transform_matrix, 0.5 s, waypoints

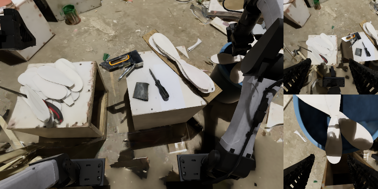R 474 -428 40, 0 -21 -98, -100 2 -1, 80. L 274 274 307, 47 -1 -88, 1 -100 1, 94. Camera 43 7 545, 39 -3 -92, -4 -100 2
right matrix: -0.024 -1.000 0.003 0.474 -0.978 0.023 -0.206 -0.428 0.206 -0.007 -0.978 0.040; gripper: 0.080
left matrix: 0.880 0.010 0.475 0.274 0.015 -1.000 -0.009 0.274 0.474 0.015 -0.880 0.307; gripper: 0.094

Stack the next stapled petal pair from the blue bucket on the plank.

right matrix: -0.033 -0.999 -0.038 0.466 -0.971 0.041 -0.237 -0.436 0.238 0.029 -0.971 0.041
left matrix: 0.880 0.009 0.475 0.274 0.015 -1.000 -0.009 0.274 0.475 0.015 -0.880 0.307
